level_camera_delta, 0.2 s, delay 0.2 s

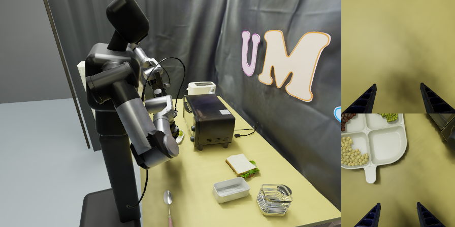R -4 622 798, 18 90 39, 90 0 -44, 49. L -64 611 1201, 21 94 26, 78 0 -63, 59. Camera 728, 0 50 87, 100 1 0

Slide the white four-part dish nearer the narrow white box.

R488500517500496499507 L500500500500500500501
